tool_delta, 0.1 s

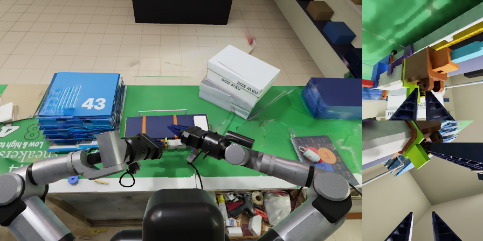R -10 696 476, -82 27 50, -56 -53 -63, 26. L -55 757 437, 42 74 53, -77 -1 63, 11. Camera 922, 3 81 59, 100 -4 0

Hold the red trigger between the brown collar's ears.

R500500500500500500499 L500500489500500500499
